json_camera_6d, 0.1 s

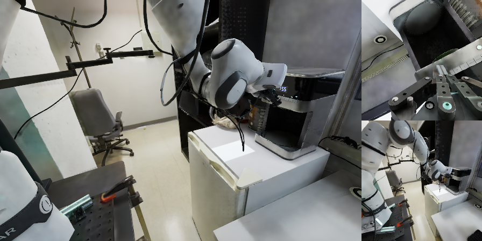R 370 -70 567, 77 35 54, -13 -74 66, 1. Camera 463, -7 -91 -42
{"arm": {"position": [0.370, -0.070, 0.567], "rotation": [-0.626, 0.574, 0.528, -0.125, -0.742, 0.659], "gripper": 0.001}}

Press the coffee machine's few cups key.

{"arm": {"position": [0.381, -0.074, 0.571], "rotation": [-0.625, 0.576, 0.528, -0.125, -0.741, 0.660], "gripper": 0.000}}
